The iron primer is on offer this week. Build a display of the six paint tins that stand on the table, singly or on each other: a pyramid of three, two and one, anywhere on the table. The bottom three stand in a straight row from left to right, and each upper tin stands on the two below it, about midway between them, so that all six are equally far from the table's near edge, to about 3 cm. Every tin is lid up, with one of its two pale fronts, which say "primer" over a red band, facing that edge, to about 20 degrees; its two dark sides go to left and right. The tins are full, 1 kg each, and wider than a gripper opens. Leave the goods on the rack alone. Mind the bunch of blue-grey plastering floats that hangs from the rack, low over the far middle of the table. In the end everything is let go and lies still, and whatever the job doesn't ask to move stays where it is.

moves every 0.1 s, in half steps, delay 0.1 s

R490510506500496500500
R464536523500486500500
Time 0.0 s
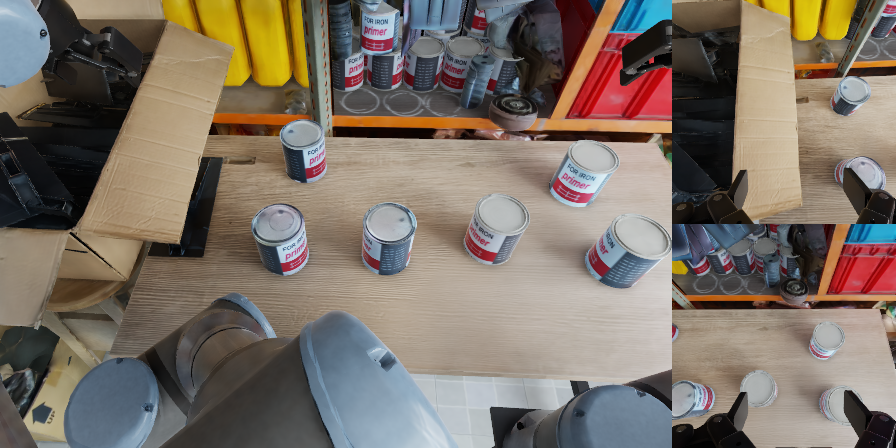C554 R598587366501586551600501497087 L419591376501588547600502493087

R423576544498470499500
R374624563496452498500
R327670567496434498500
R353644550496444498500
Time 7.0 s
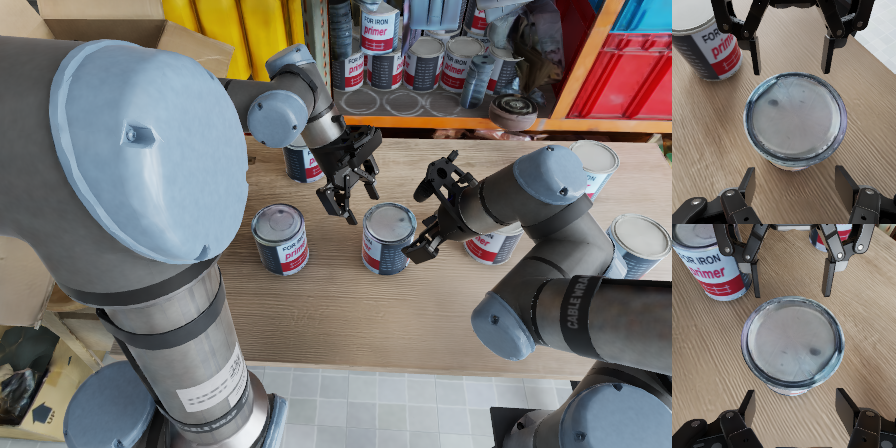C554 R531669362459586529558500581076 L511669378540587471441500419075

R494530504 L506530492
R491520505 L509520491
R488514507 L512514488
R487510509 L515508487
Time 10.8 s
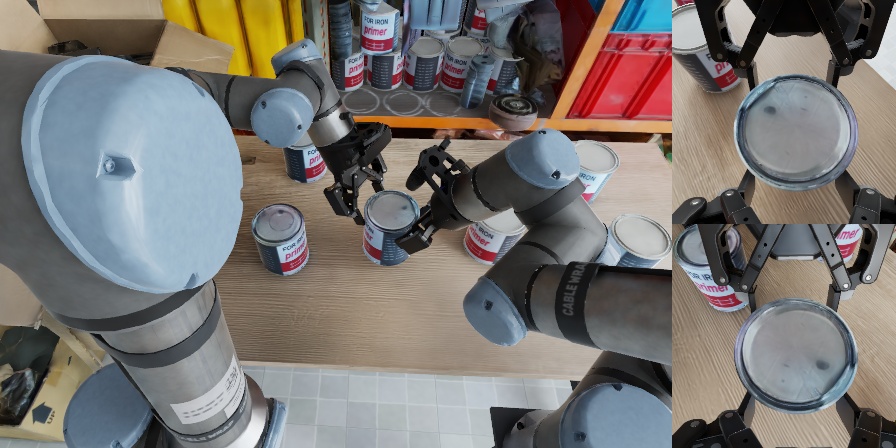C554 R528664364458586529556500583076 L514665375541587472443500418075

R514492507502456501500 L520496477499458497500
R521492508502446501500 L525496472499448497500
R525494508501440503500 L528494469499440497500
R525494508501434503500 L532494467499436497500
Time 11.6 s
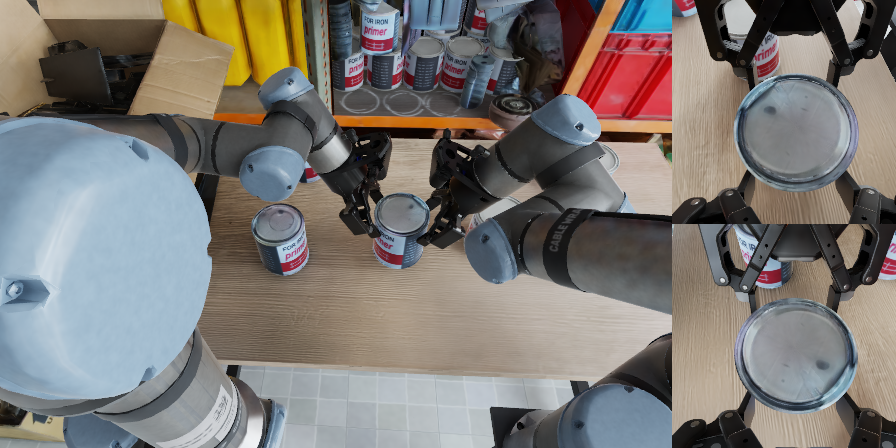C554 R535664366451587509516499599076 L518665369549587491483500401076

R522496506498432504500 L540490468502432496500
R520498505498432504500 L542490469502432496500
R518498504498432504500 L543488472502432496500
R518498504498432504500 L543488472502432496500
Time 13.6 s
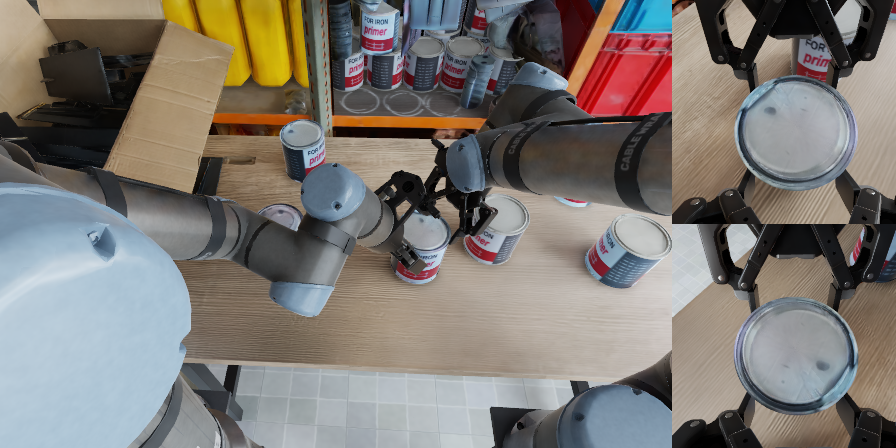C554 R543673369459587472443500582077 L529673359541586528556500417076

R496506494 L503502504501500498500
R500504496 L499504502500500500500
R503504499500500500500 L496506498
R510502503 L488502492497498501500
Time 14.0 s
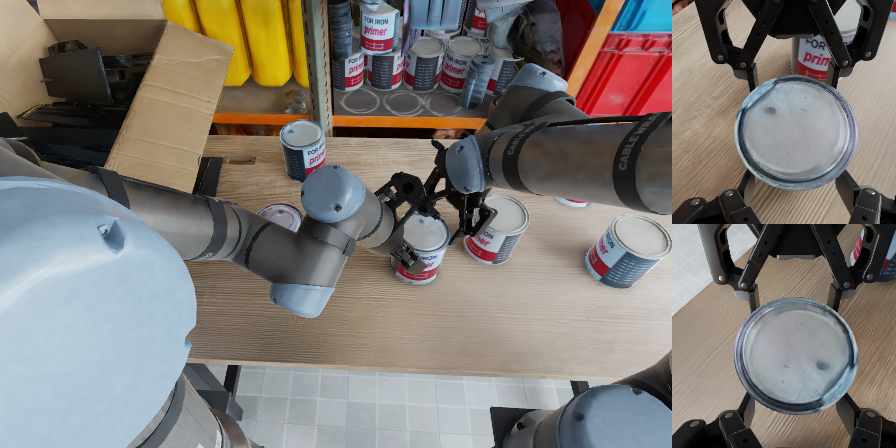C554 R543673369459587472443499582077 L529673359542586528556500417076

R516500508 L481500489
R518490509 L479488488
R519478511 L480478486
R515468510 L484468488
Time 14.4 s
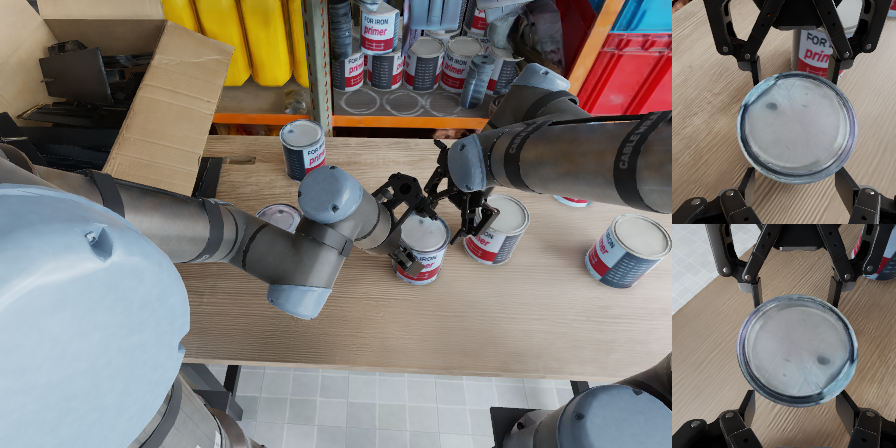C554 R544673369459587472443500582076 L527673359541587528557500418075

R515460510 L486460488
R513454509 L486456488
R513452509 L485454490
R513452509 L487452491
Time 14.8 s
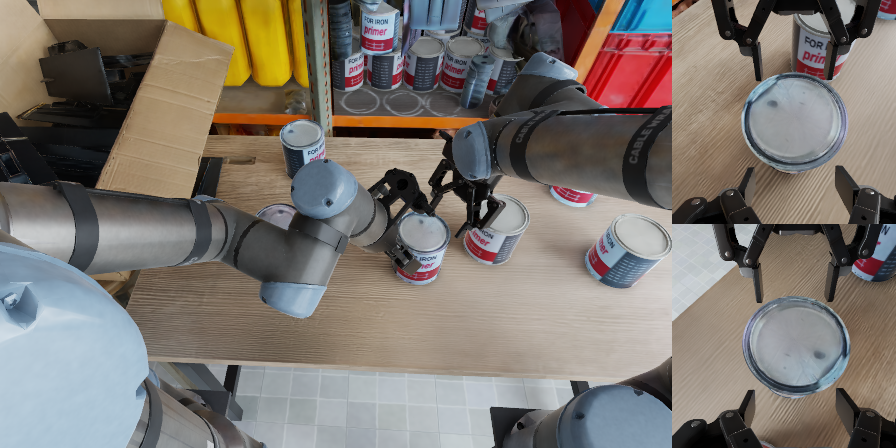C554 R546669370459587472443500582076 L526669357541587528557500418075

R515452510 L487452491
R512460508 L488462492
R508472506 L491474496
R505482503 L495484497
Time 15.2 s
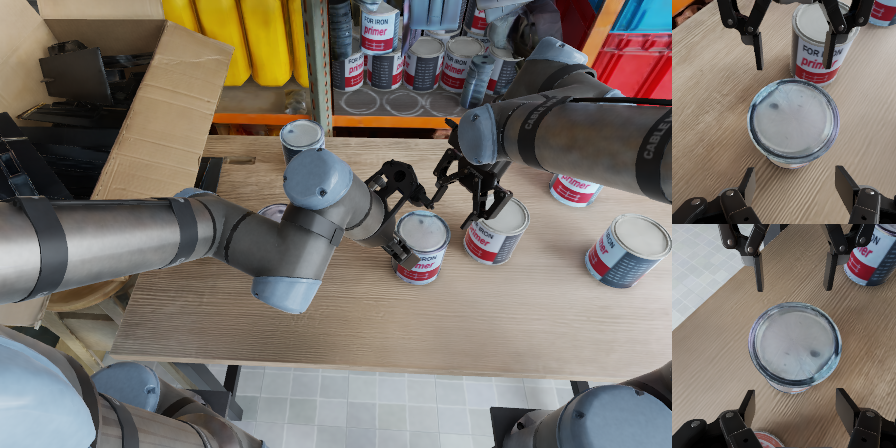C554 R548663371459587472443500582076 L524663356541587528557500418075

R504490502 L496492498
R502494501 L498496499
hold
hold
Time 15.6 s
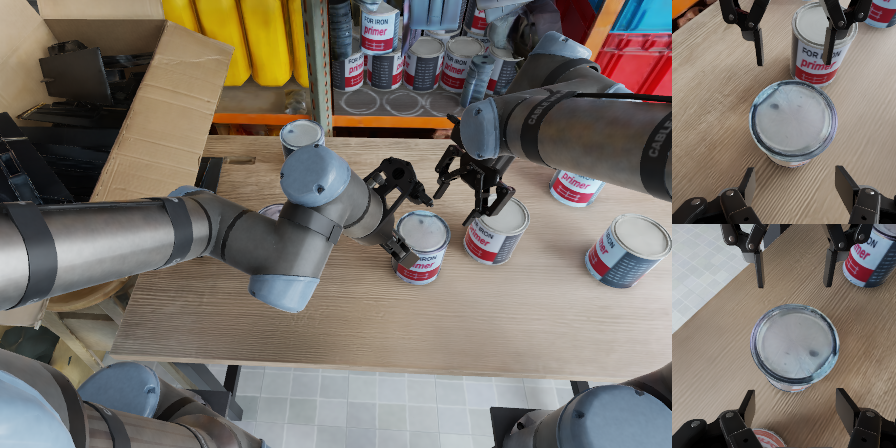C554 R548662372459587472443500582076 L524662356541587528557500418075

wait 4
R513500502498504499494 L512500503500504500494
R523500502498506499494 L522500509500506500494
R531500504498508499494 L532498511500508500494
R539500506500510500490 L538498514500510500490
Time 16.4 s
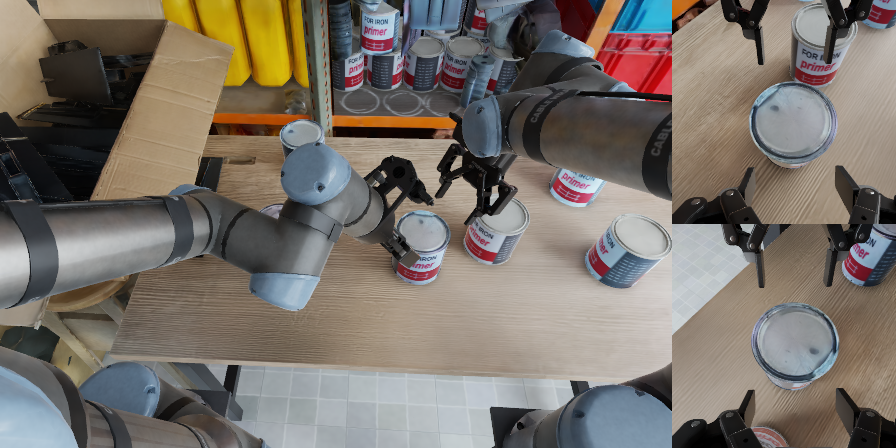C554 R549662372459587472444500583075 L524662356541587528556500417073

R543500508500510500500 L540498513500510500500
R546500507500510500500 L540500513500510500500
R547500508500510500500 L542500514500510500500
R548500506500510500500 L542500514500510500500
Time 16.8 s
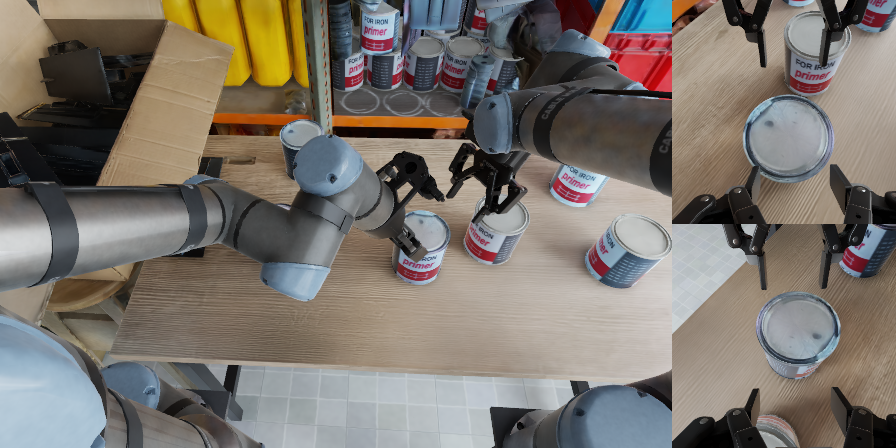C554 R554661373458587474448500585067 L529661358542587526553500415066

R547500508500508500500 L542500514500510500500
R547500508500508500500 L542500514500510500500
R547500508500510500500 L542500514500510500500
R547500508500510500500 L542500514500510500500
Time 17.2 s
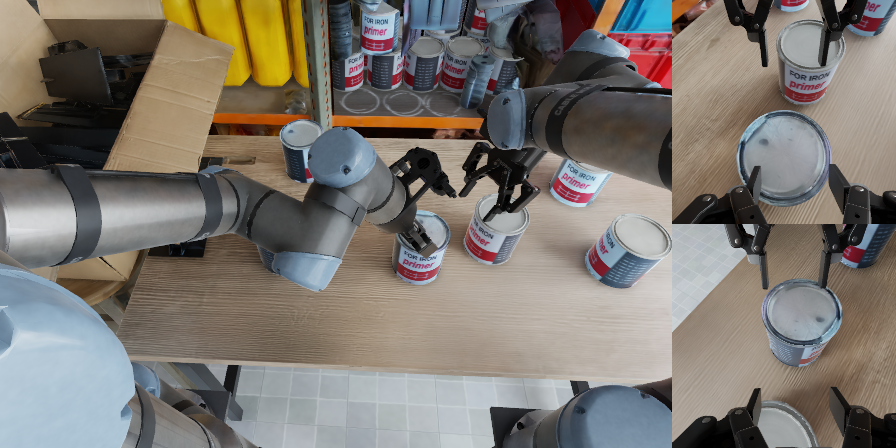C554 R560661374457587476451500587066 L534661360543587524549500413065

R547500508500510500500 L543500517500510500500
R547500508500510500500 L543500517500510500500
R547502508500510500500 L544500515500510500500
R548502506498510499500 L544500515500510500500
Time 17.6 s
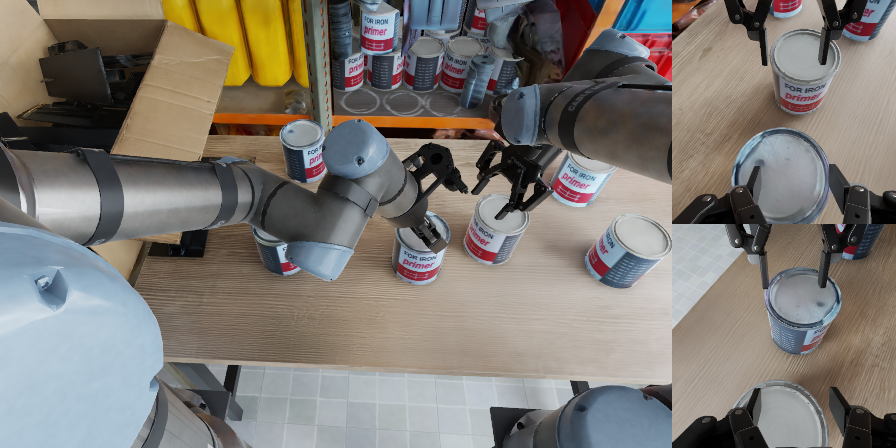C554 R566661375456587478455500589066 L539661362544587523546500411065

R548502506498510499500 L544500515500510500500
R548502506498510499500 L542500514500510500500
R548502506500510500500 L542500514500510500500
R547502508500510500500 L542500514500510500500
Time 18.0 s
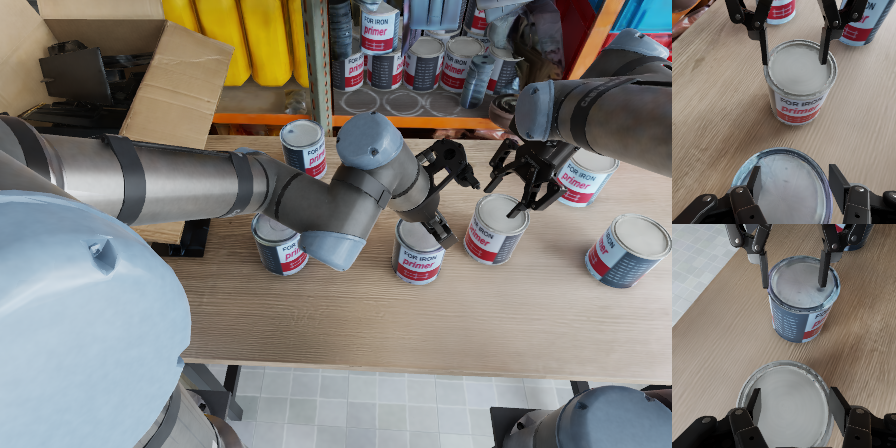C554 R572661375455587479458500591066 L544661364545587521542500409065

R547502508500510500500 L544500515500510500500
R537502507499506502500 L532500511500508500500
R535502506499506502500 L532500511500508500500
R533502505499506502500 L530500510500508500500
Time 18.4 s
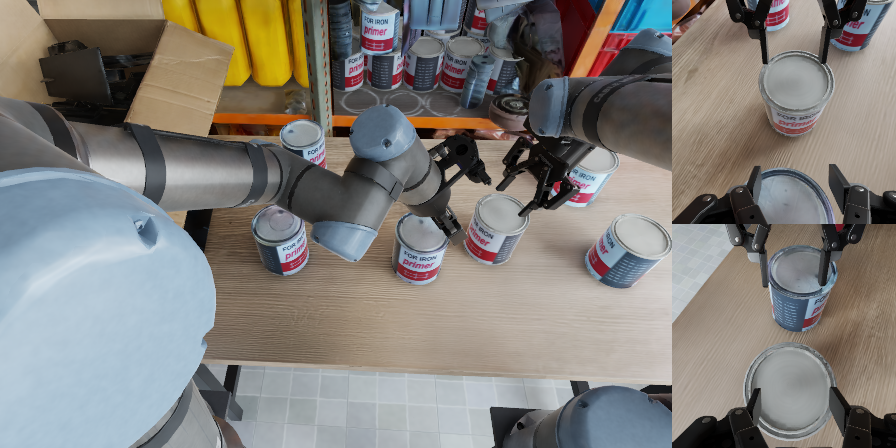C554 R577661376454587481462500592066 L549661366546587519539500408065

R533502505500506500500 L530500510500508500500
R533502505498508499500 L530500510500508500500
R525502503 L523500507
R523502502 L522500506
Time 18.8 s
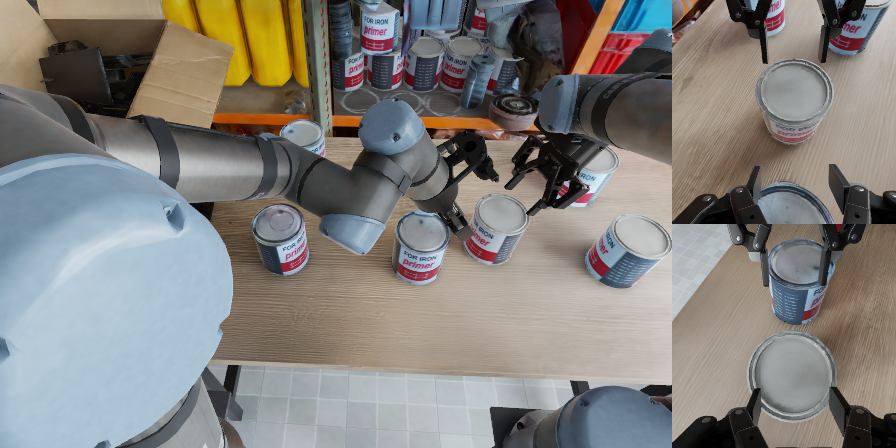C554 R581661377453587482464500593066 L552661367547587518536500407065

R521502502500504500500 L522502506500504500500
R521502502500504500500 L522502506
R521502502 L522502506500506500500
R521504503500504500500 L520500505
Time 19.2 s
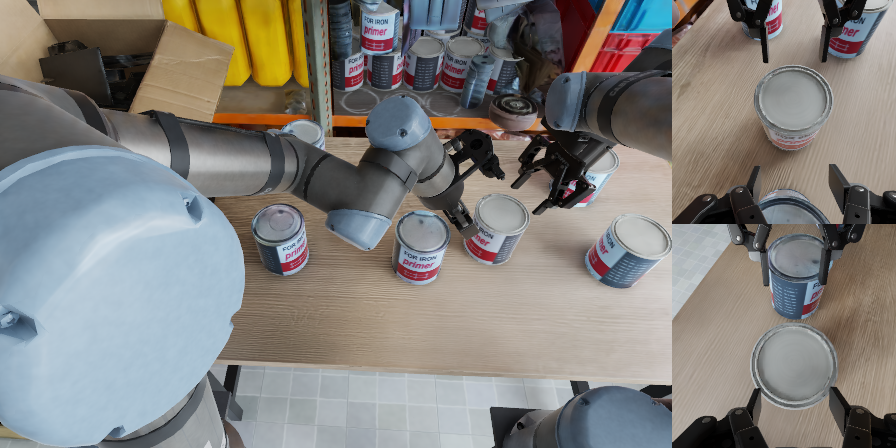C554 R584660377453587483466500594066 L554661368547587517534500406065

R519504503 L520500505
R519504503500504500500 L518500504
R514502503 L514502503
R513502502 L513502502500504500500
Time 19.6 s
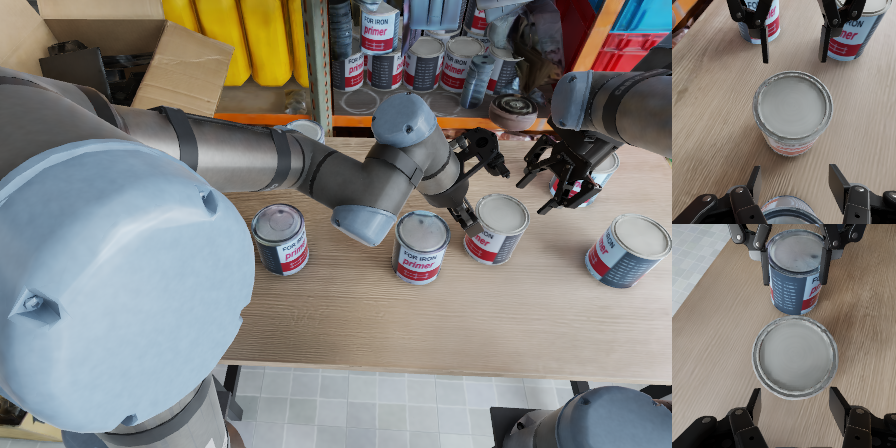C554 R586660378453587484467500595066 L557661369547586516533500405065

R511502501497504501500 L512502503
R511502501 L510502503
R511504501 L510500503
R508502502 L510500503
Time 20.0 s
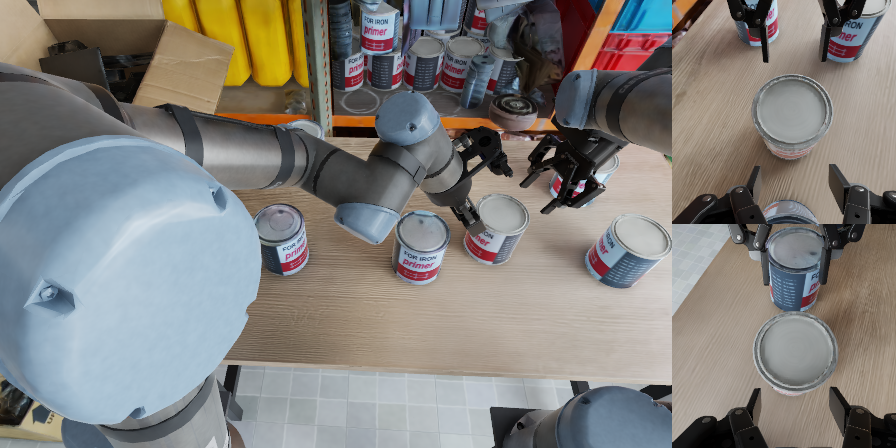C554 R588660378453587485469500595066 L558661369548586516531500405065

R508502502 L511500501
R508502502 L511502501500502500500
R508502502500502500500 L511502501
R508504502 L508502502
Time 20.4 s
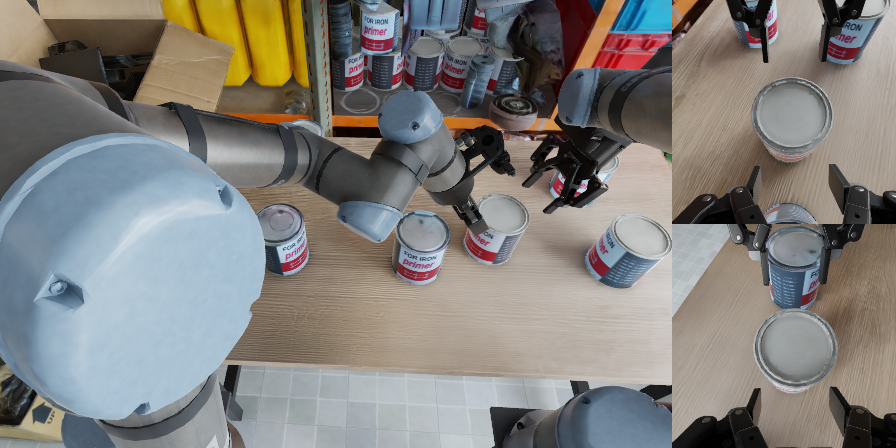C554 R589660378452587484469500595066 L559661370548586516531500405065

R508504502 L508502502499504502500
R508504502 L508502502
R508504502 L508500502
R508502502500502500500 L508500502
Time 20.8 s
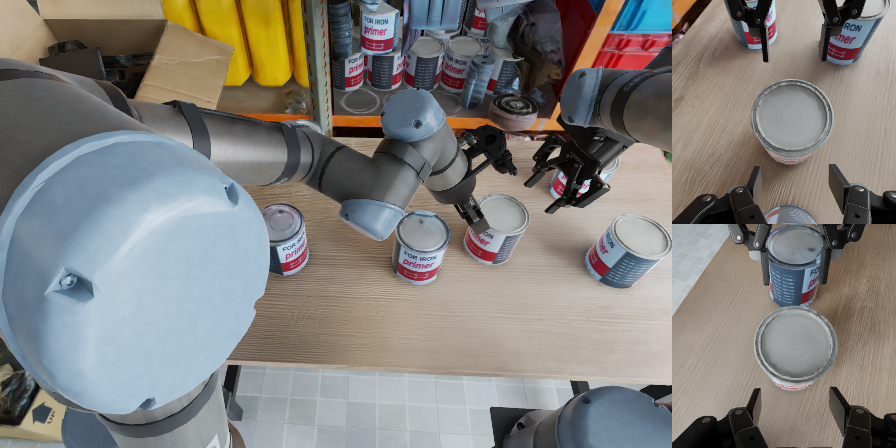C554 R590660378452587485470500595066 L560661370548587515530500405065

R508502502 L509500500
R506502501 L509502500
R504502500 L506502501
L504502500
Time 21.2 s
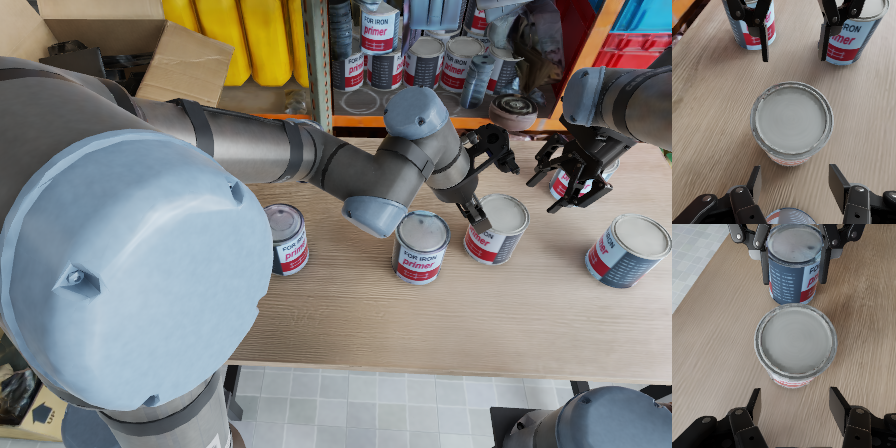C554 R591660378452587485471500596066 L561661370548587515529500404065

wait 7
R496512500 L500512500
R493524501 L499522502
R490532502 L501530503
R488540501 L501538503
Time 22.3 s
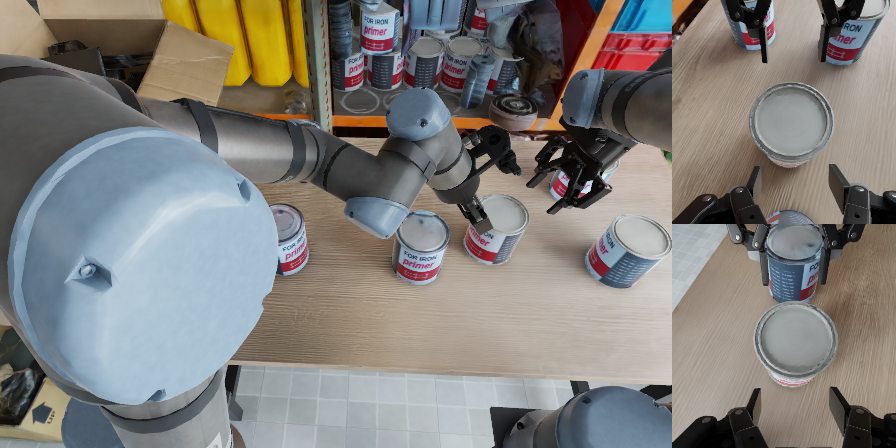C554 R591662378452587485471500596066 L561662370547587514529500404065

R487542500 L505542504
R486546497 L507546504
R486546497 L509548504
R487548496 L510548503
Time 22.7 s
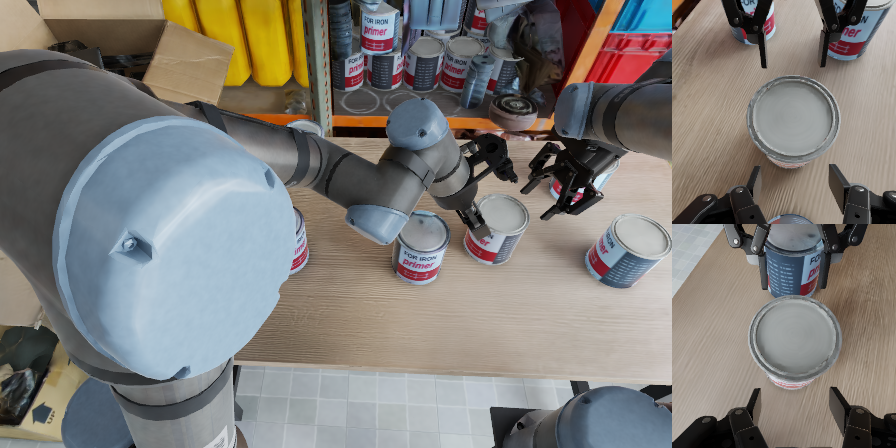C554 R590667379452587485471500596066 L562667371547587514529500404065

R487546496 L510546503
R483536494 L514536503
R481526493 L516526503
R481516493 L518516504
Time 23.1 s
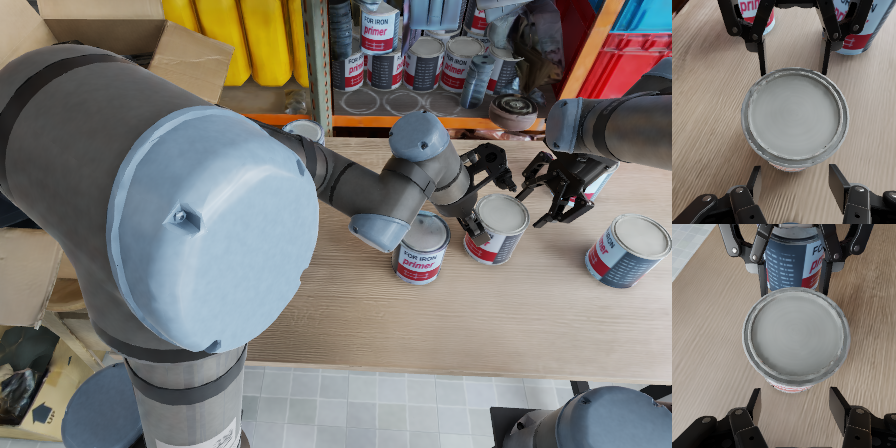C554 R588672378452587485471500596066 L563672371547587514529500404065

R481508493 L519506507
R483504494 L515502505
R485500495 L513498504501502498500
R487498498 L510496503
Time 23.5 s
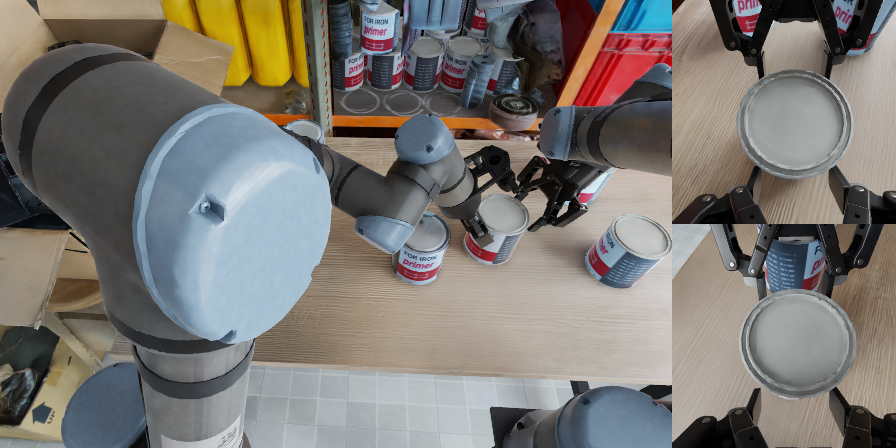C554 R586674377452587485471500596066 L565673372547587514529500404065

R490496497499500502500 L510494503
R490494497 L510490503502502496500
R488492497 L510486503
R488488497 L510480503
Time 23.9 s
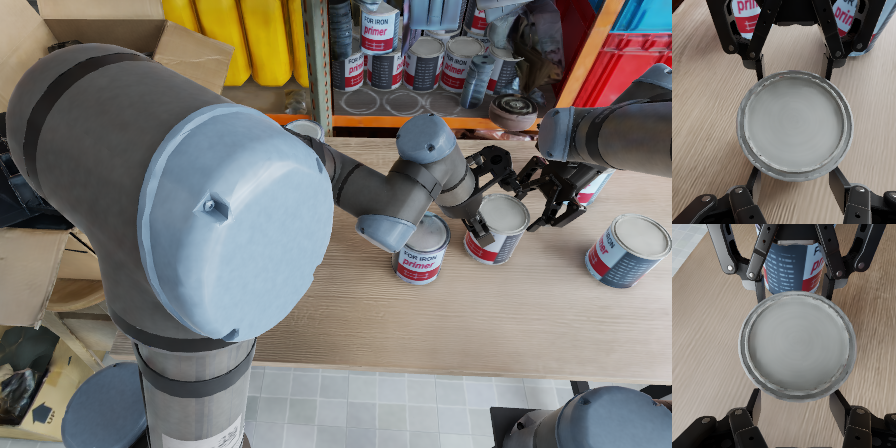C554 R586674377453587485471500596066 L565673372547587514529500404066

R488484497 L510476503
R487478498 L509470504
R488472497 L509466504
R487464498 L508458506
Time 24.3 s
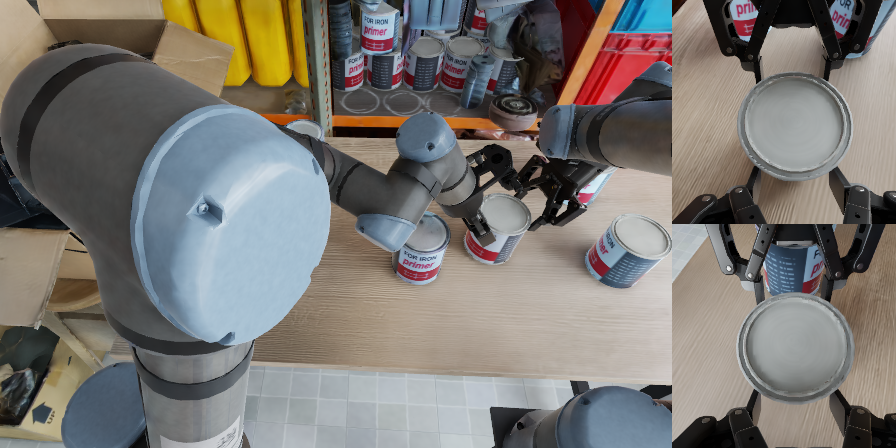C554 R585672377452587485471501596066 L566672372548587514529500404065

R488458497 L508452506
R488454497 L509446504
R488450497 L509442504
R488458497 L509450504
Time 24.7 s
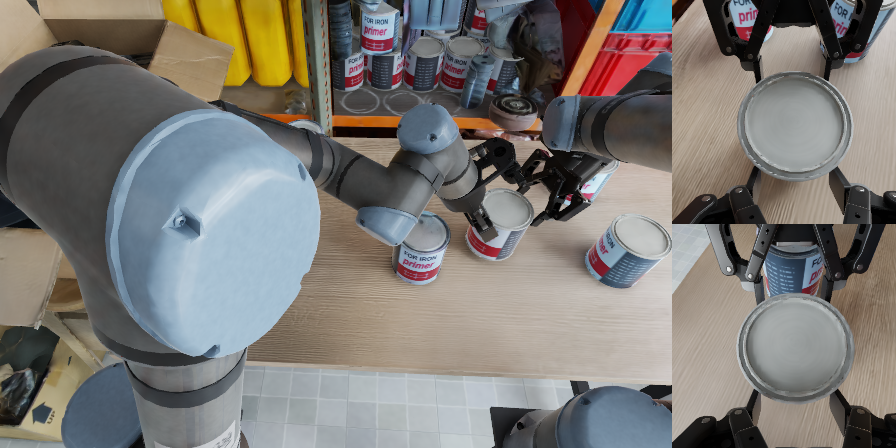C554 R585668377452587485471501596066 L566668372548587514529499404066

R488468497 L509460504
R487480498 L509472504
R487486498 L509478504
R488492497 L509484504
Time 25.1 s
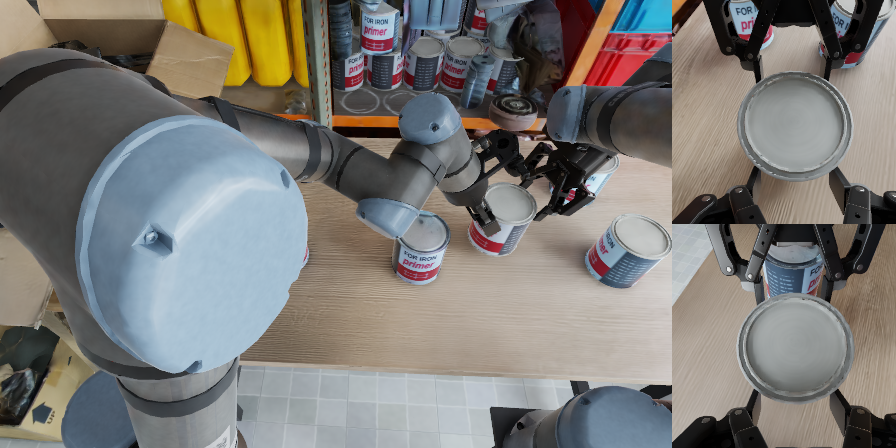C554 R585665377453587485471500596066 L566665372548587514529499404066

R488494497 L509486504
R488494497 L509486504
R488494497 L509488504
R488494497 L509488504
R488494497 L509488504
R488494497 L509488504
R488496497 L509488504
R488496497 L509488504
R488496497 L509488504
R488496497 L509488504
R488496497 L509488504
R487496496500496504500 L507488499502496496500
R485496495500490504500 L504488495502490496500
R479496492500480504500 L503488488504480497500
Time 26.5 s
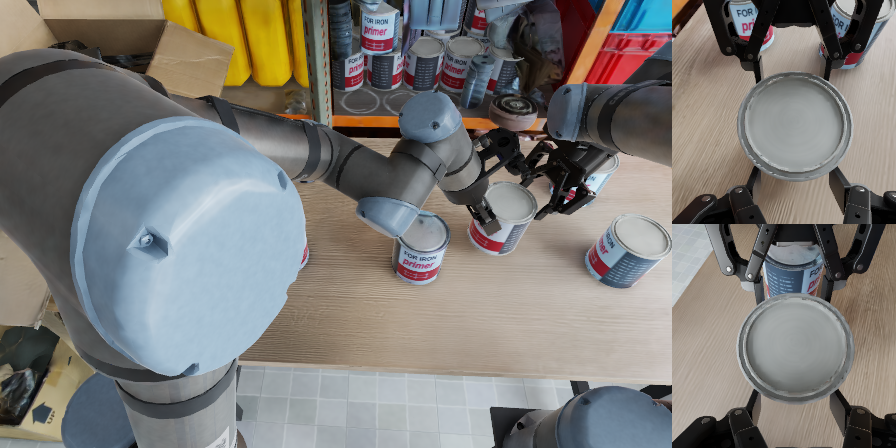C554 R585664377452587485470500596066 L566664372548587514529500404066

R476498490499472502500 L500490482504472497500
R470498490499460502500 L497488474504460497500
R464498487497452501500 L495488469504452497500
R460498482497444501500 L493486463502444496500
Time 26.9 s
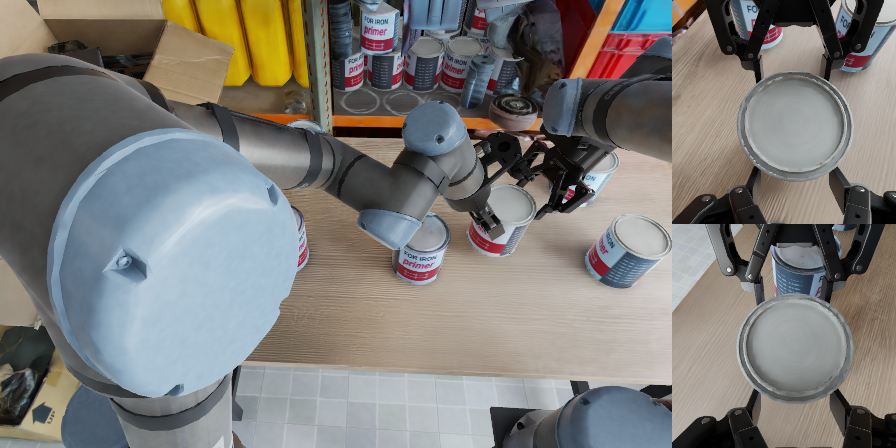C554 R584664377454586480460500592066 L565664369546587520539500408066

R456498481497440501500 L493488461502440496500
R453498477497438501500 L493486459502436496500
R452498476496436503500 L495486460503434495500
R461498479497450501500 L496486471504450495500
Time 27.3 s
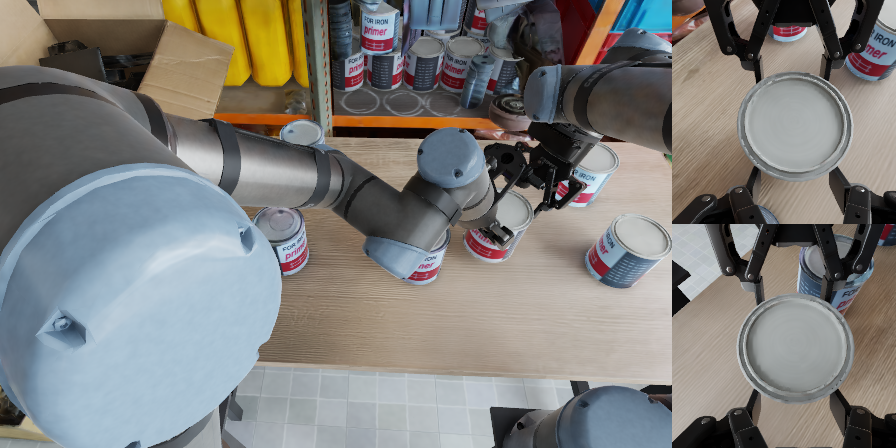C554 R580664376460586470440500580066 L564664364540587530560500420066

R458498477497450501500 L496488471504448497500
R459498475497448501500 L496488471504446497500
R456500472497442501500 L497490470504442497500
R451500469497438501500 L496492467502436496500
